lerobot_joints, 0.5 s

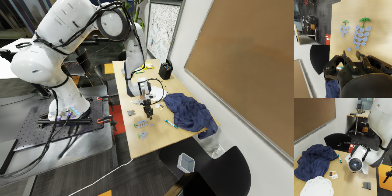R joints 1 51 -7 -117 -80 144 64, 491 -160 68, 3 -66 -75, -12 75 -65, 48. Camera 250 -507 754, 33 61 -73, 92 -37 10
{"j1.pos": 1.4, "j2.pos": 50.8, "j3.pos": -7.4, "j4.pos": -117.2, "j5.pos": -79.5, "j6.pos": 144.4, "j7.pos": 64.4, "grip.pos": 54}

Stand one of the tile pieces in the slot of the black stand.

{"j1.pos": -4.3, "j2.pos": 51.6, "j3.pos": -3.7, "j4.pos": -120.3, "j5.pos": -97.1, "j6.pos": 140.7, "j7.pos": 41.5, "grip.pos": 54}
